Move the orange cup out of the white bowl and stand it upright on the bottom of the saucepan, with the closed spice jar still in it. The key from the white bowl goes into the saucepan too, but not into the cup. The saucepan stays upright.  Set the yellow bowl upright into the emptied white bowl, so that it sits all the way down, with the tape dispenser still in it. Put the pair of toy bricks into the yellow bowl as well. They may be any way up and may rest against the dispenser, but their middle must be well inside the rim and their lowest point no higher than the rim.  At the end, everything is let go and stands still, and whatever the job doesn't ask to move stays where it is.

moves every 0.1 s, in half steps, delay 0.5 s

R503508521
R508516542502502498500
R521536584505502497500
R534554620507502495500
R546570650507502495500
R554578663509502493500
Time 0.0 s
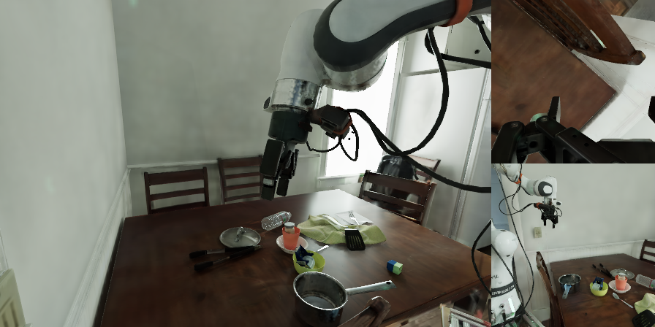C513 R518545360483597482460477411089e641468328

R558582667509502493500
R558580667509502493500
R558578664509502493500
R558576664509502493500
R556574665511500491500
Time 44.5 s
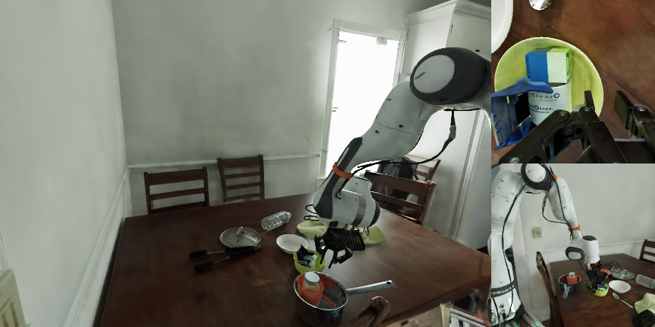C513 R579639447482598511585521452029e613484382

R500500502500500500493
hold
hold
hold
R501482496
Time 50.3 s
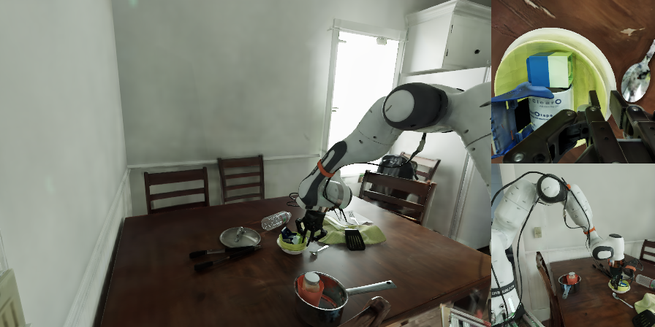C513 R569639481482598510585520451019e610498395

R503496496
R503496496
R503496496
R503496496
R503496496
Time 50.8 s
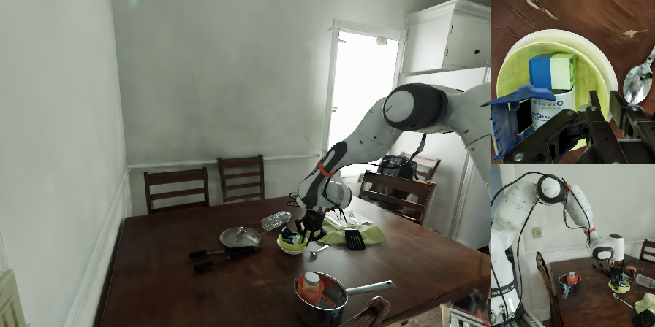C513 R569639482482598511585521452019e610498395

R503496496
R507480493
R510462487
R515444482
R517430478
R517408476493500493500
R515394478489500488500
R512380484485502478540
R512376488481502465540
R506396499483502465540
R502420512486502470540
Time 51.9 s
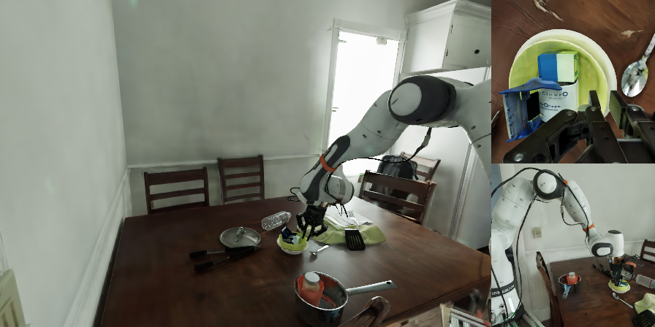C513 R569630481481598512585522452019e611492390

R506460517493502479540
R514490518496504483540
R516506514498504488533
R516512512498504488525
R512512514497502490516
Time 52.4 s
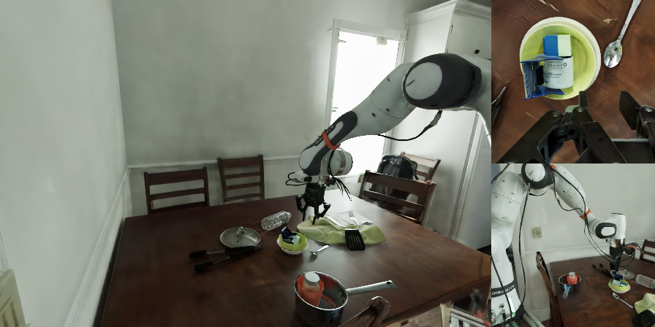C513 R569610478492600503587508452043e611485382

R510510514499502490508
R506508513499502492500
R503506510
R499504506
hold
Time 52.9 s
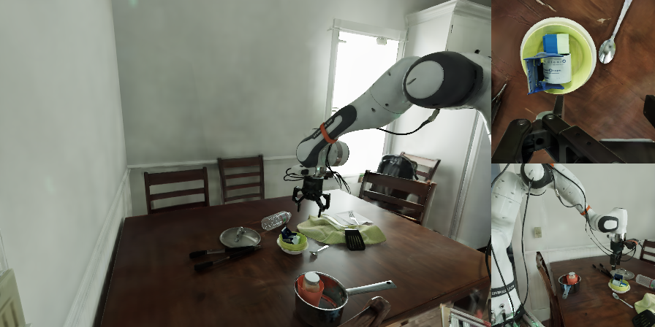C513 R570606479497600500587503451089e610485381

hold
hold
R503496496
R503498496
R503498496
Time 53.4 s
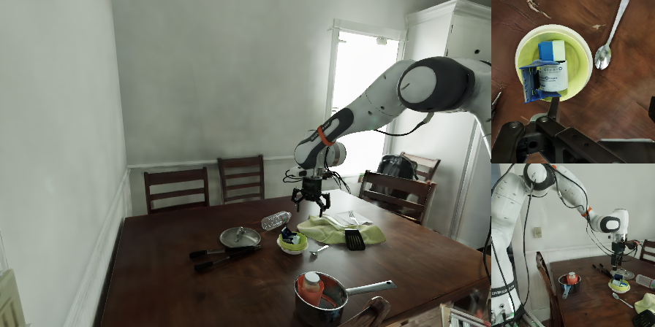C513 R570608481500600500587499450089e609486383

R501498496
R501498496
R501498496
R501498496
R501498496
R501498496
R501498496
R501498496
R501498496
R501498496
R501498496
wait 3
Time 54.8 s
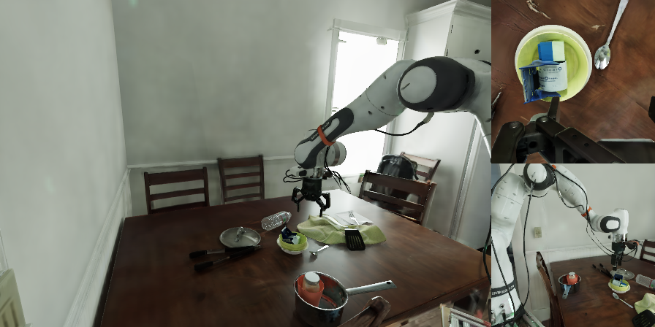C513 R570607481500600500587499450089e609486383

done
